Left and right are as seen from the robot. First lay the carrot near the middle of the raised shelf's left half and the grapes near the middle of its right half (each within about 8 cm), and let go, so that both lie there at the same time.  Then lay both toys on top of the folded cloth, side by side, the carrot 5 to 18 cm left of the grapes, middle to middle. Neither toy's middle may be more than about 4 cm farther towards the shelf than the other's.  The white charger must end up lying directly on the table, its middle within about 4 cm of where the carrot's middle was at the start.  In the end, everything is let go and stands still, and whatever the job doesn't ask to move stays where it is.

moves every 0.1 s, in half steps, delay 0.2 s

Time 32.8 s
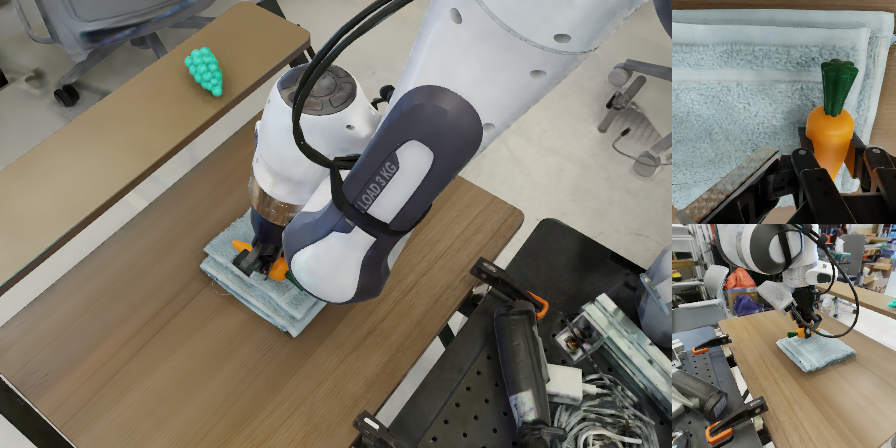C554 R476687366479598508440494420027e556541325

hold
hold
hold
hold
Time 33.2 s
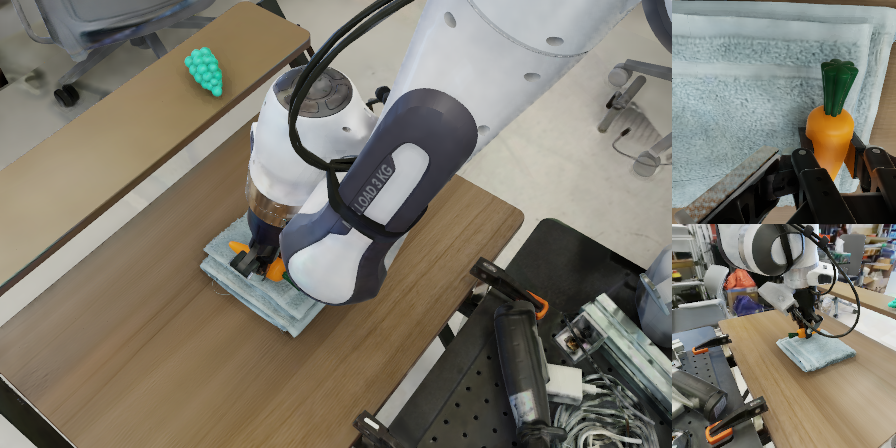C554 R475688367479597508441494419027e555541325

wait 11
R503498499500502500540
R503498499500502500540
R503496499500502500540
R503496499500502500537
R503494499500502500527
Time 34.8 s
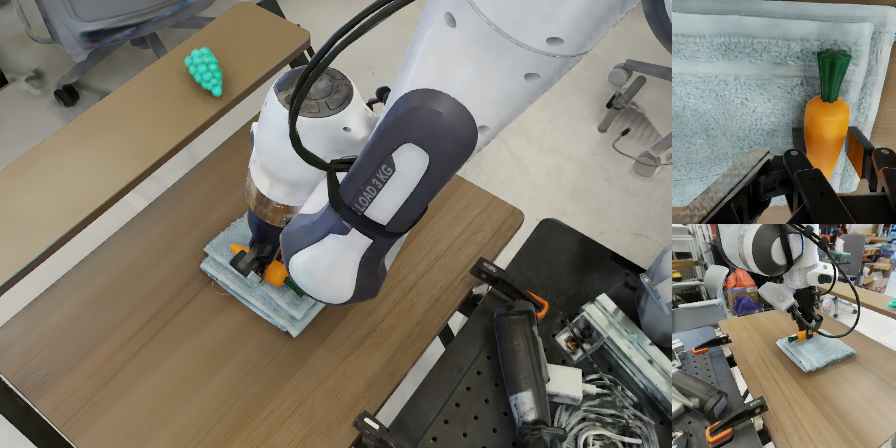C554 R475688367479597508441494419041e555542325

R503490499500502500517
R507466499498502499507
R512442498
R511408511498506499500
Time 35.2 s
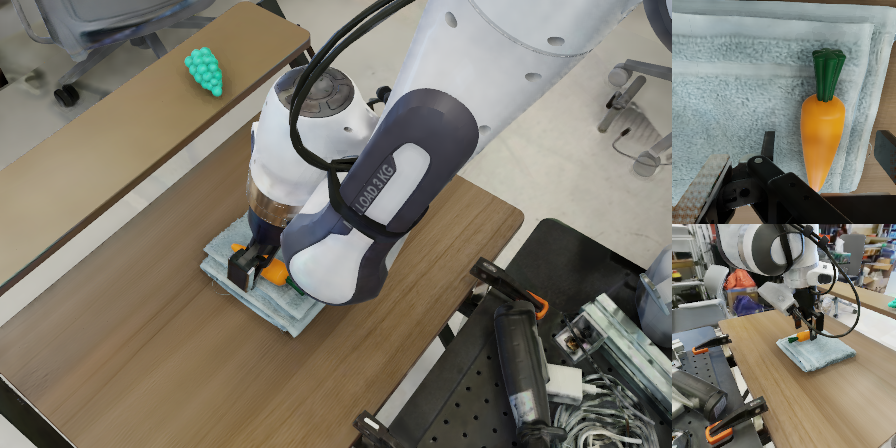C554 R476687367479597508441494419073e556541325

R510380524497510497500
R497362549496516494500
R486356568496520494500
R471362588493524495500
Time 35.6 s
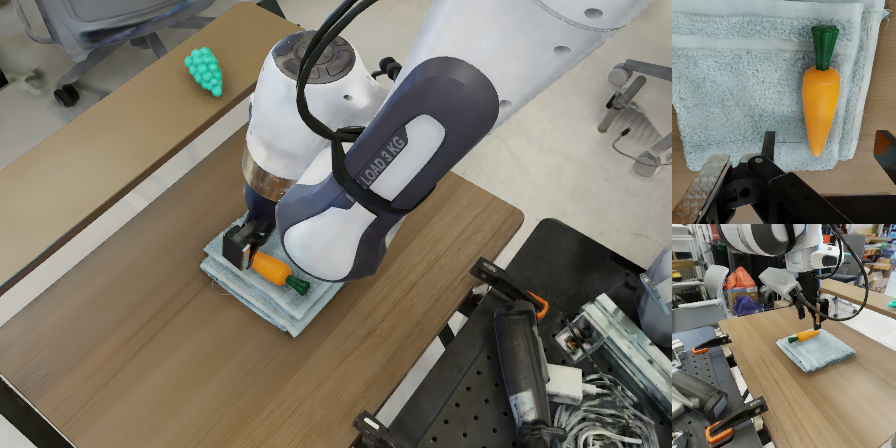C554 R475676370479597510439495421073e560536321

R460372598493526495500
R452398614492528494500
R445418624492528494500
R438448637492528494500
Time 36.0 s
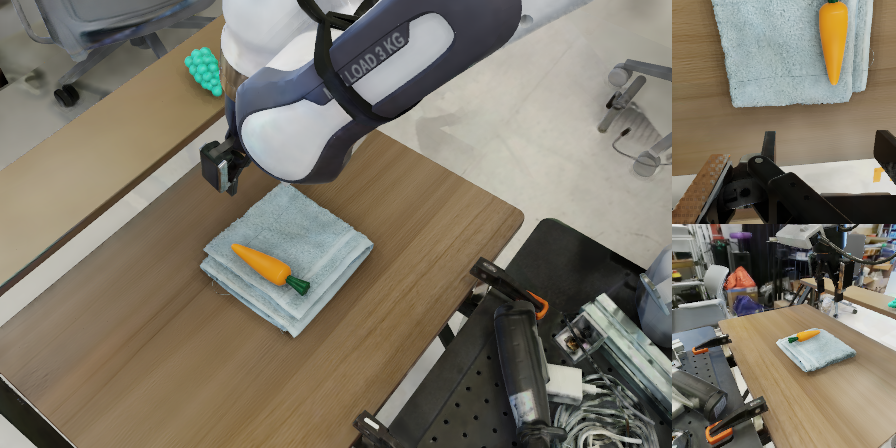C554 R472654382482598513431497428073e566530317

R430472644491526496500
R423498650491524496500
R418514652493524497500
R418522648493522497500
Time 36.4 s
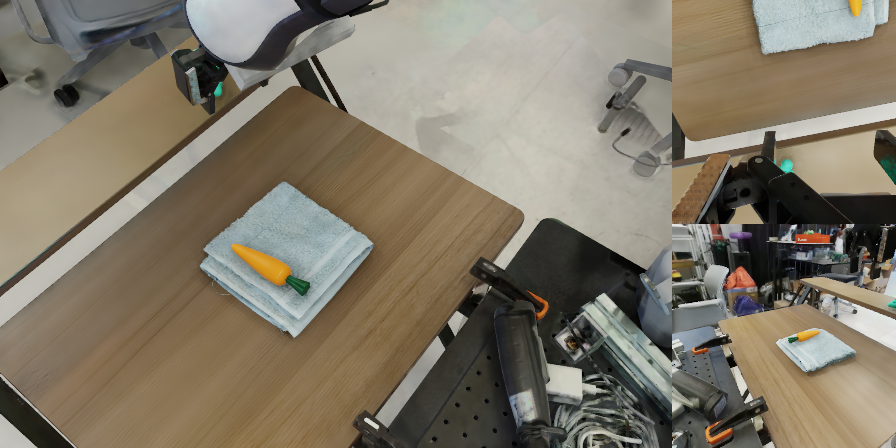C554 R467641401486598514422498438073e562535322

R419524639493522495500
R429524616493518497500
R439522593494514498500
R455520561496510500500
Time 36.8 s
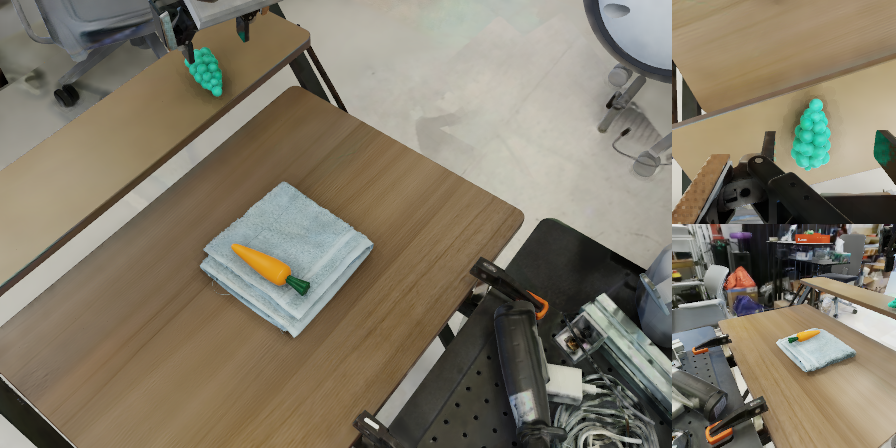C554 R459641421490598515415499447073e553549332

R468516534496506500500
R480514517496504500500
R488510508496502500500
R493508506494502499500
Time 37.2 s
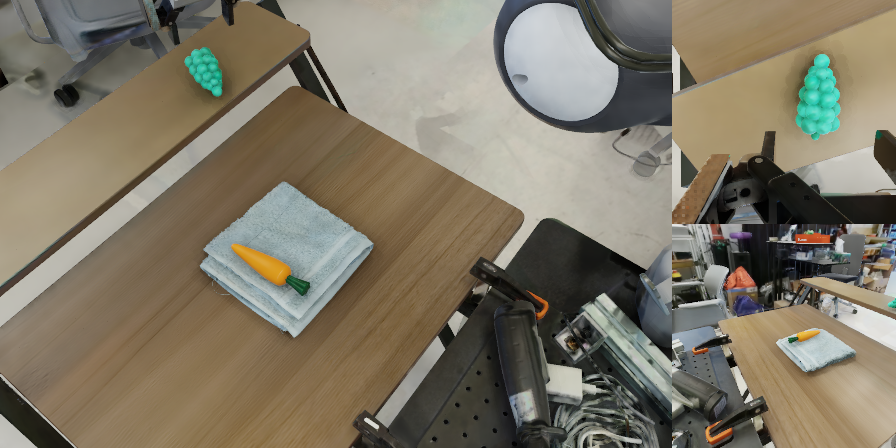C554 R454642430491598515413500450073e547563338

R498510504494502499500
R498508506
R495504507
R496500505
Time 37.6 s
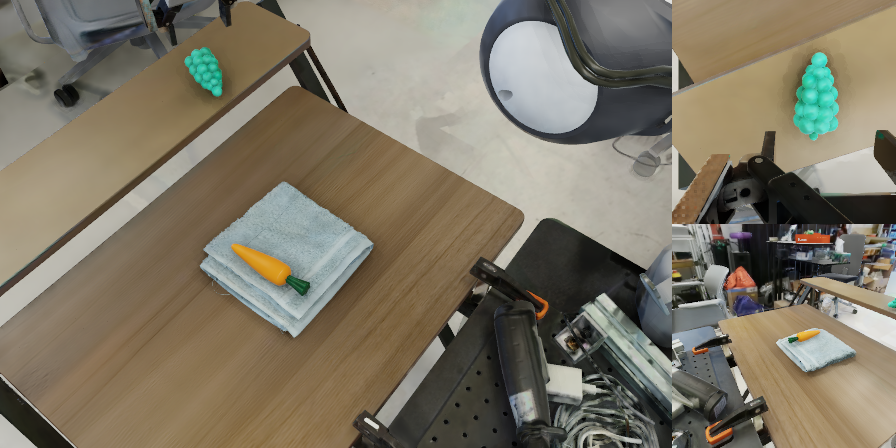C554 R453643430492599513413500451073e546566339

R499496502
R500494500
R503496499
R503498499
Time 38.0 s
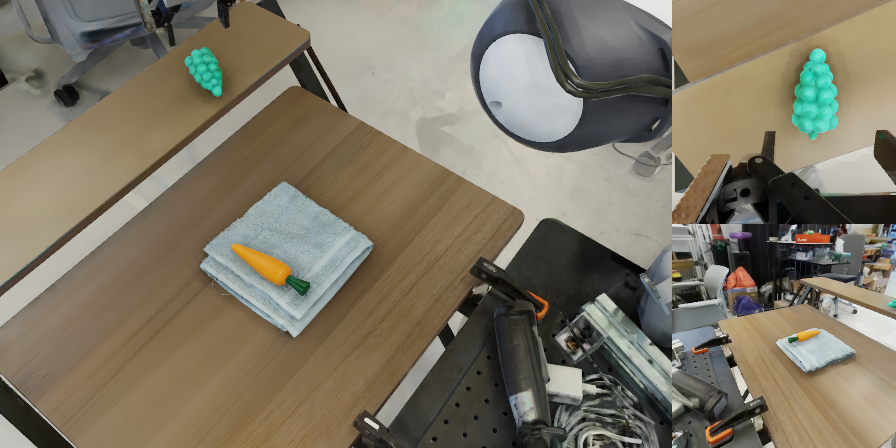C554 R452644431492599513413499451073e545569339

R503500497
R503500497
R503500497
R503500497
R503500497
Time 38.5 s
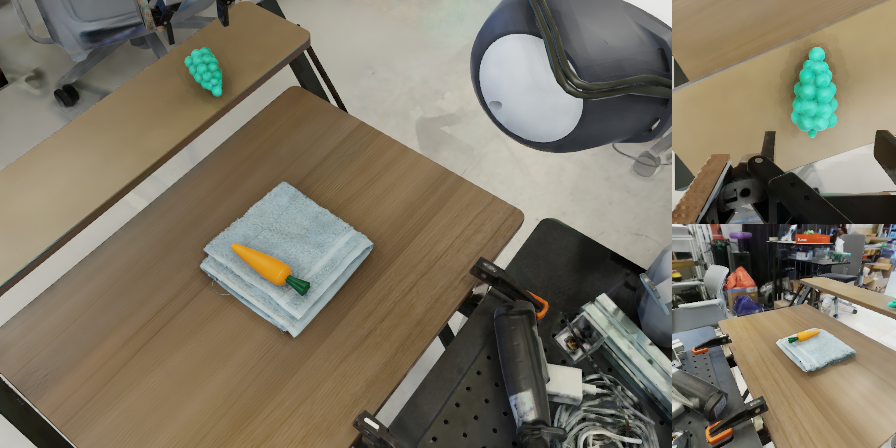C554 R452644431492599513413499451073e545569339

R503500497
R503500497
R503500497
R503500497
hold
R501496498
R501496498
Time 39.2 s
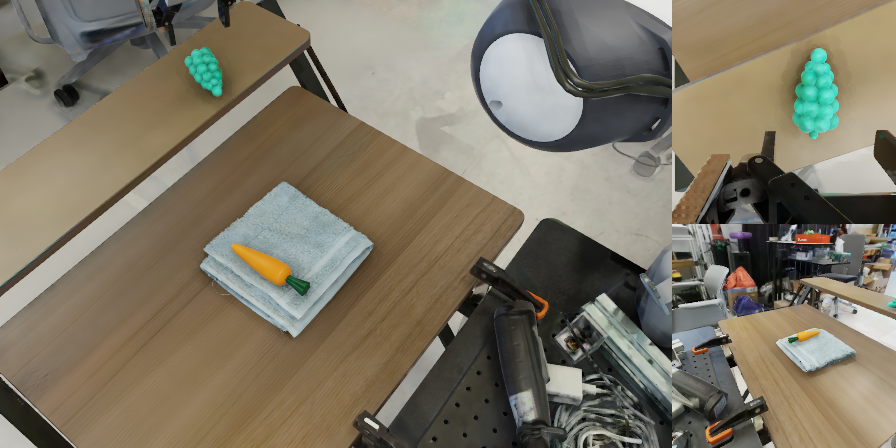C554 R453644431492599513413499451073e545568339

R501496498
hold
hold
hold
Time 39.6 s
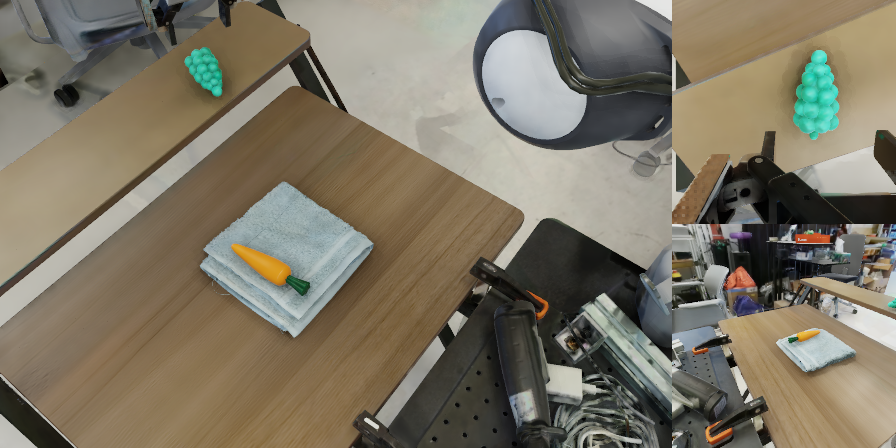C554 R453644431492599512413499451073e545568339

R497502503
R497520503
R495540502501502503500
R497562501
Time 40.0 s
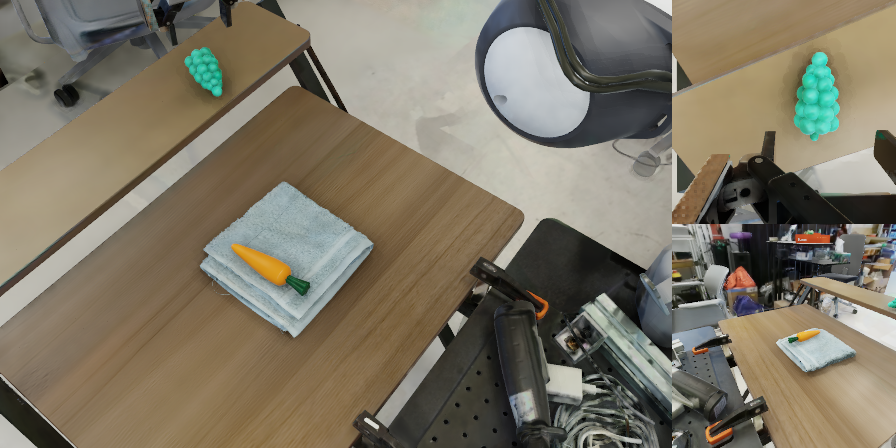C554 R453644430492599512413499451073e545567339

R497578501
R497576503500504500500
R493568506
R491556511
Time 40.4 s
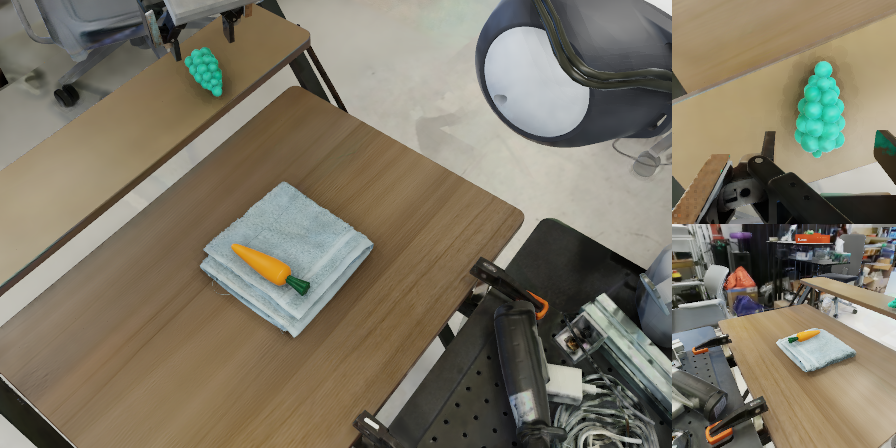C554 R454651430491599512413499451073e545568339

R489548515
R489534515504504502500
R489520515504504502500
R489512515504504502500
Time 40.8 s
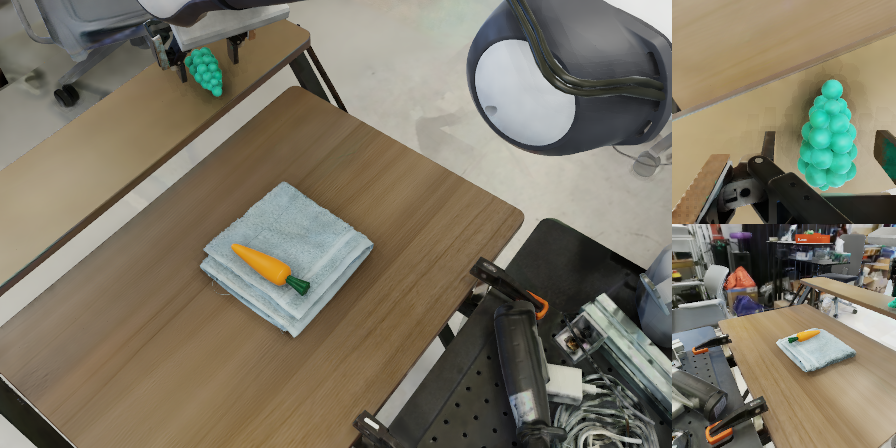C554 R454659429492599511413498450073e545571340

R490506513
R490506513
R490506513
R491506511
R492506509
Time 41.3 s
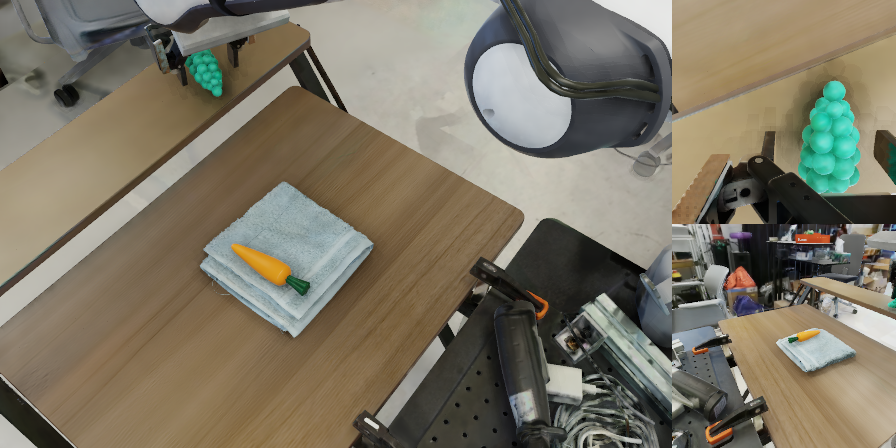C554 R453660430491599511413498451073e545572341

R492504508
R494502504
hold
hold
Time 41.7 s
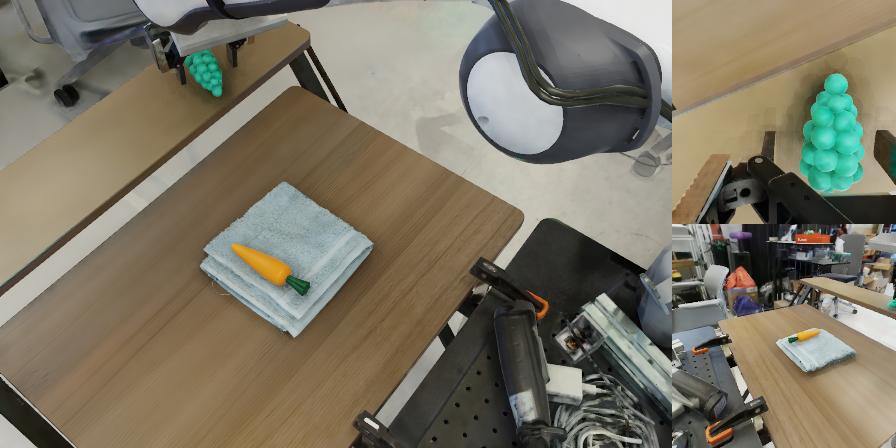C554 R453661431491599512412498452073e544573341

R501498498
R505498498
R505498498
R505500498
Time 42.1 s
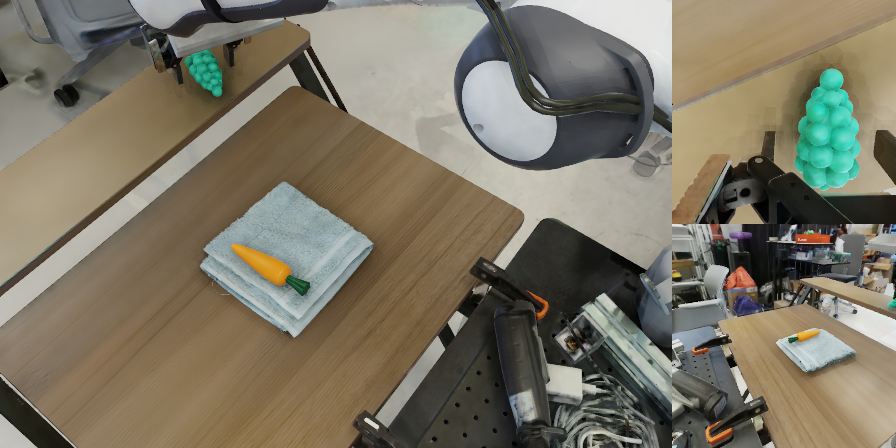C554 R452661431491599513412498452073e543574341

R505500498
R506500496
R504500495
R504500495
R504500495
R503498497
R503498497
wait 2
R503498499500500500460
R503498499500500500460
R503498499500500500460
R503498499500500500460
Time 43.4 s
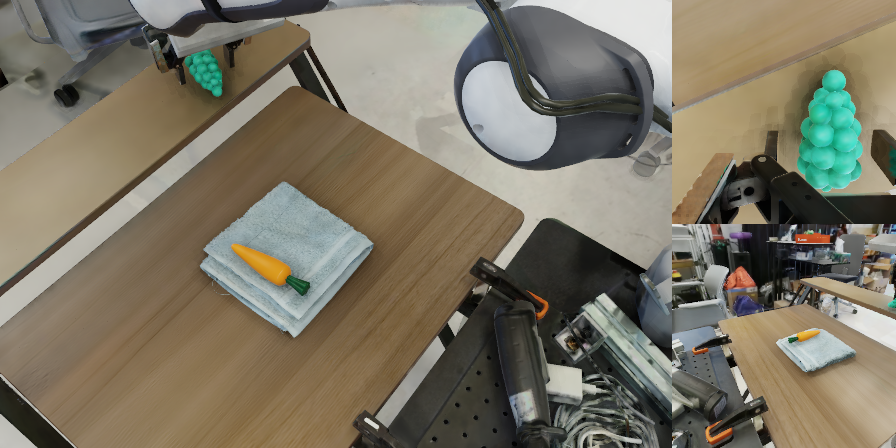C554 R452661431491599513412499452064e543574341

R503498499500500500460
R501498498500500500460
R500500500500500500460
R500500500500500500460
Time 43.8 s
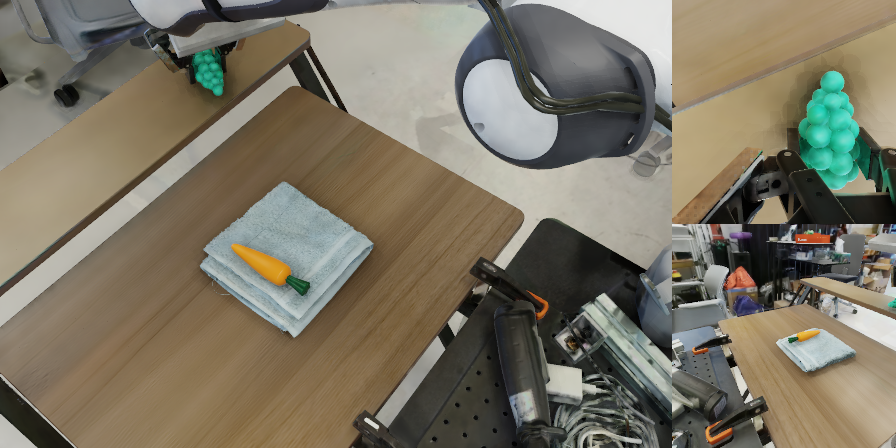C554 R452661431492599513412499452043e544574341

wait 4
R501474498
R503448497
R526426465500492500490
R550416434498484499490
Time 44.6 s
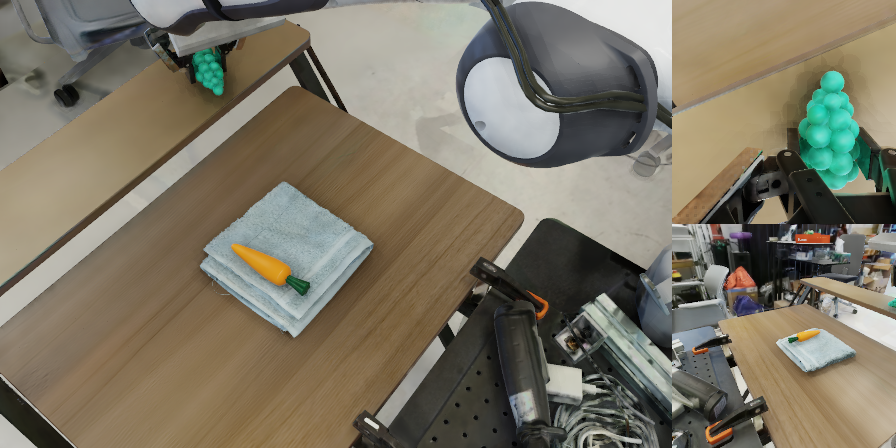C554 R452660431491599513412499452043e544572340

R580440393498476499490
R602464363498470499490
R623506337496464498490
R651566308491462492490
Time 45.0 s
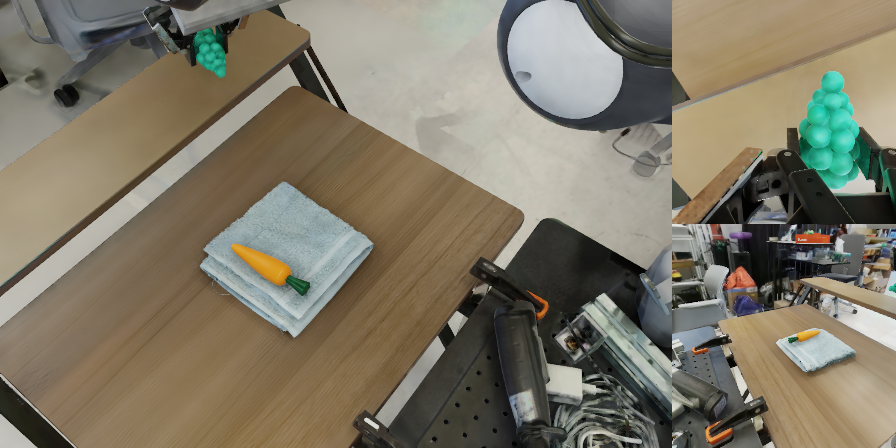C554 R455647427489598515415498447043e549559336

R671642286485458483490
R683700273481458479490
R676730284481460479490
R657720308483464484490
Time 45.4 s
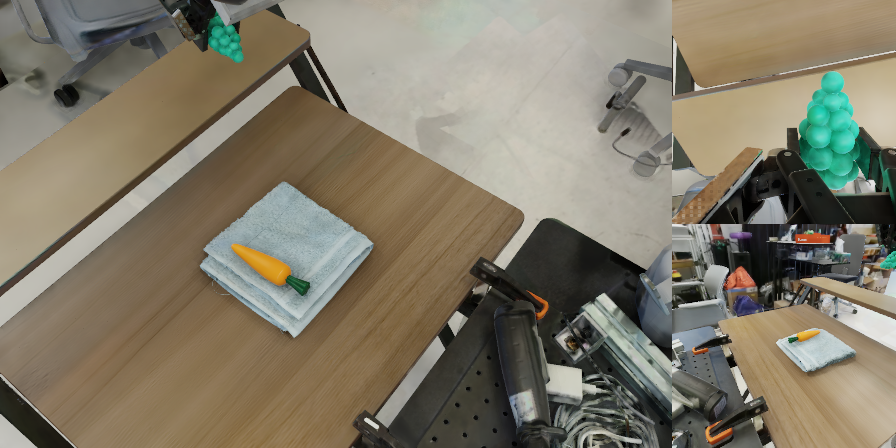C554 R464637414482596519425499434043e560539326

R609670366492472494490
R557614427499480502490
R515574474502488505490
R493562501504492506490
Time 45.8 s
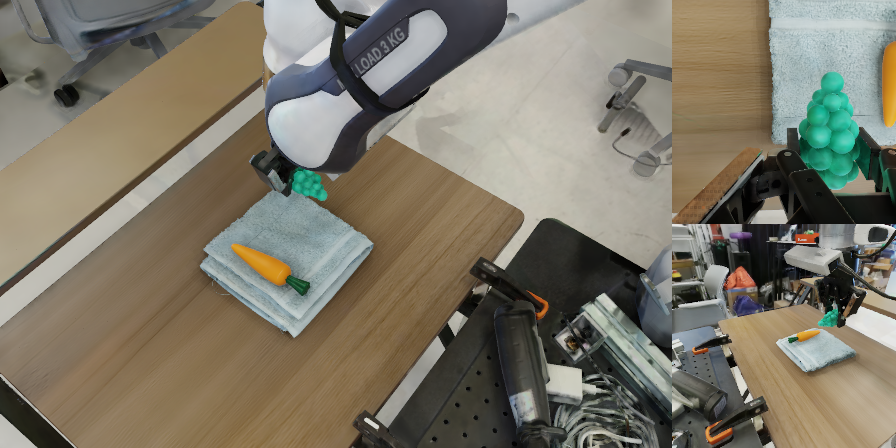C554 R487670386490599507437499423043e565534323

R480558517504494506490
R476560525505494504490
R476558527505494504490
R474554526505494504490
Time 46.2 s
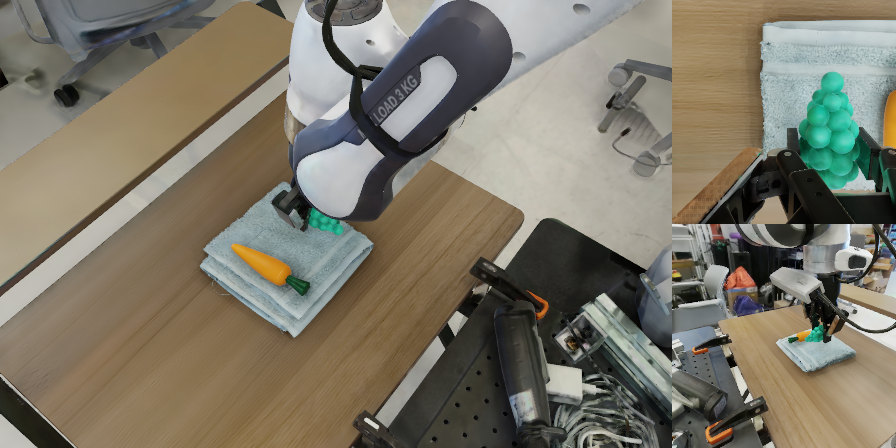C554 R491679381489599506438498421043e563536324

R471538527505494504490
R469524528505494504490
R468512530506494502490
R468506530506496502490
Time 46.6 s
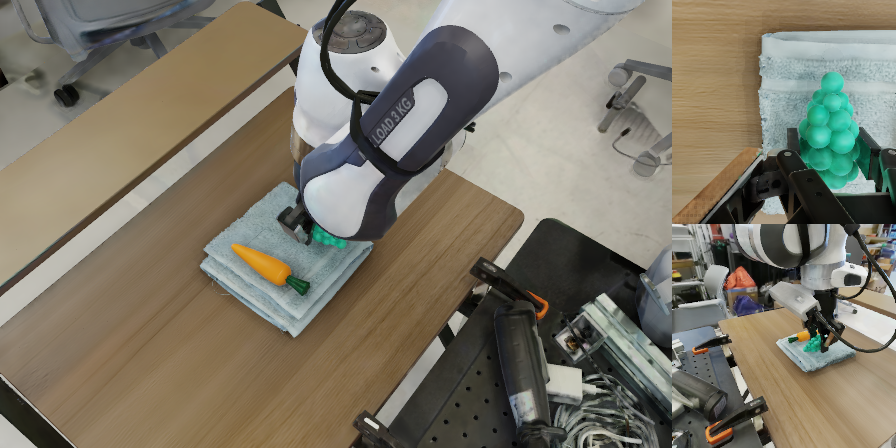C554 R491686380488599506439497421043e561539327

R470504531506496502490
R470506529506496502490
R473506523
R480508517
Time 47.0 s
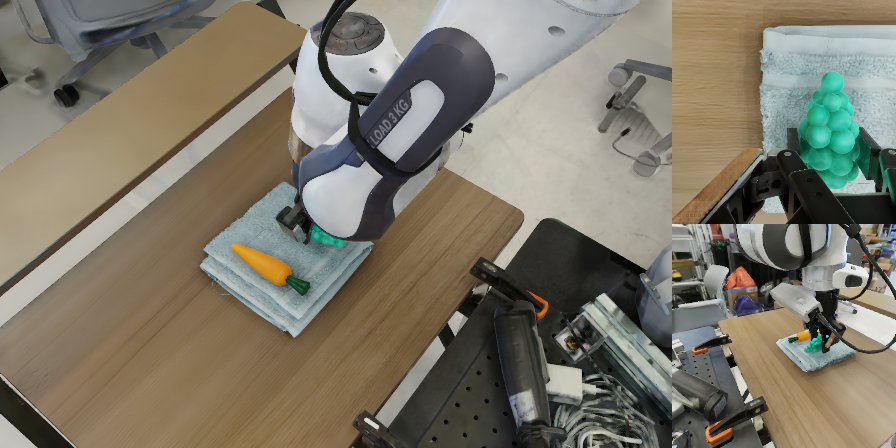C554 R490686382488599507439498421043e560540328

R487506510
R496502505
hold
R503496499
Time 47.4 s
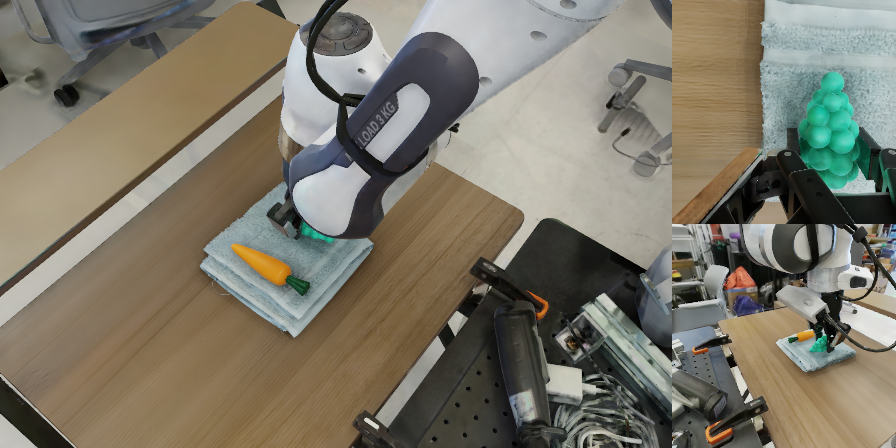C554 R487688384487599508440499420043e559542329

R503494497
R503496497
R503496497
R503496497
R503496497
R503496497
R503496497
R503496497
R503496497
R503496497
R504498495
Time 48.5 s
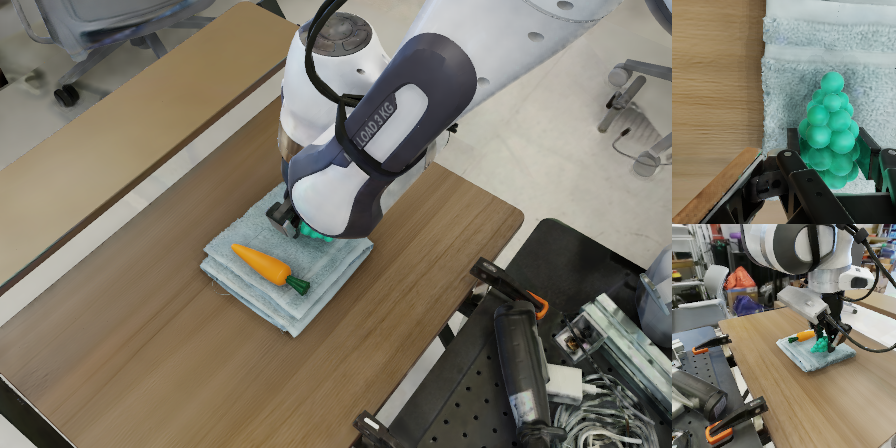C554 R487688385487599508440499420043e558542329

R504498495
R503500497
hold
hold
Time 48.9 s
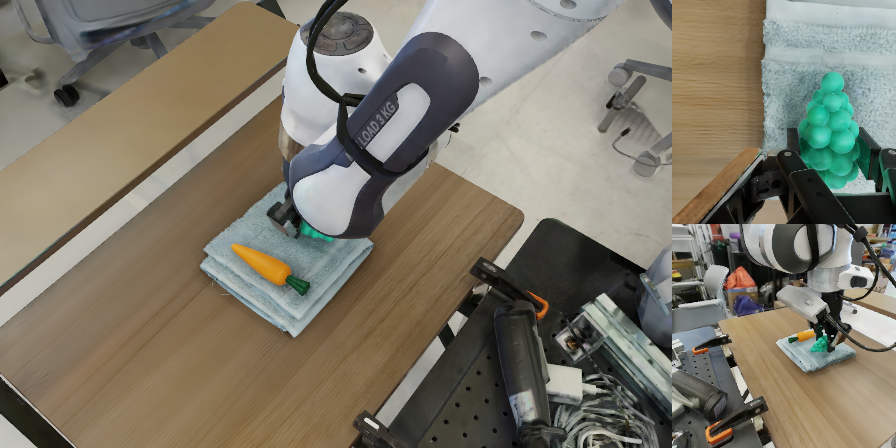C554 R487687384487599508440499420043e559542329

hold
hold
R500500500500500500515
R500500500500500500515
R500500500500500500515
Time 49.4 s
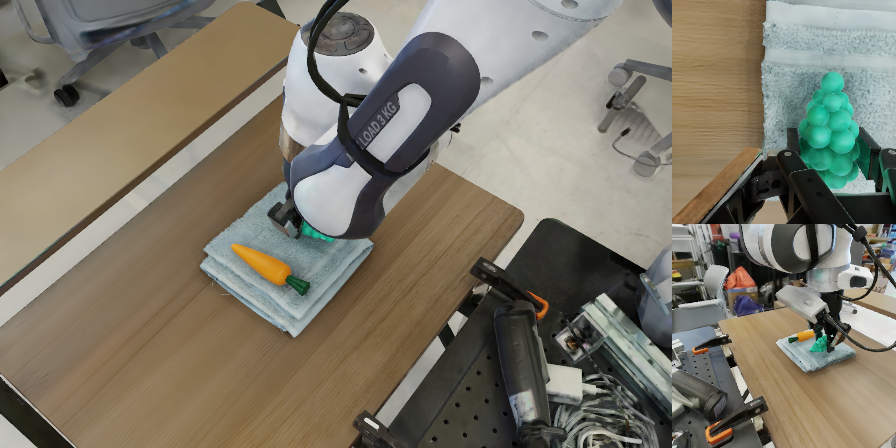C554 R488687384487599508440499420043e559542329

R500498500500500500508
R500496500
R500494500
R506468496
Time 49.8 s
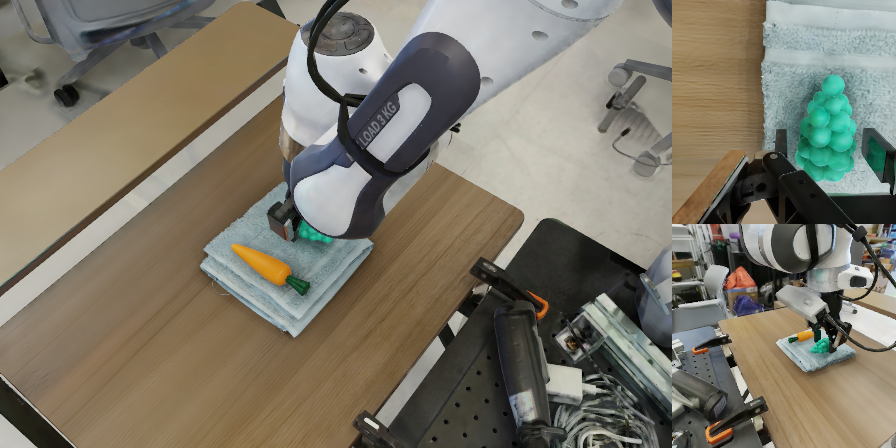C554 R488687384487599508440499420058e559541329

R512446492
R536416476496494494500
R558396460491490490500
R588390435486480481500
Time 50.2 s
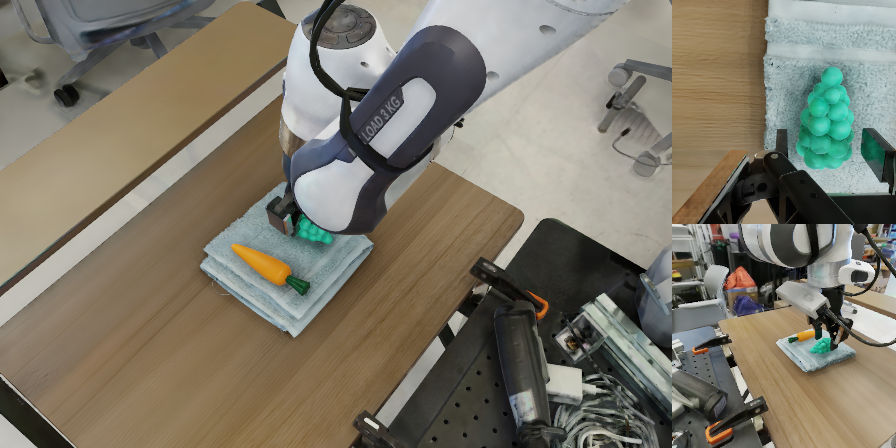C554 R488683384487599509441500420057e561539327

R612392419482474475500
R631412401481470472500
R639432392481470472500
R642456384482472475500
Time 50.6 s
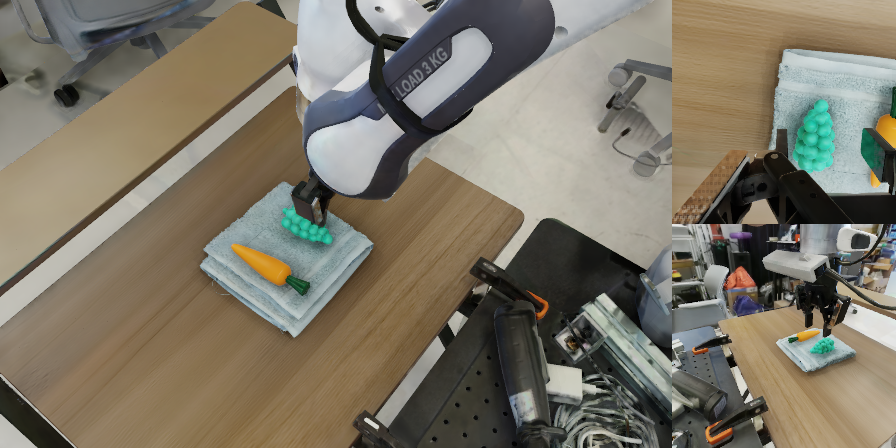C554 R499669377497600503449501414057e570529317

R643472383482474475500
R642484384483474478500
R642490386483474478500
R641494393486472477500
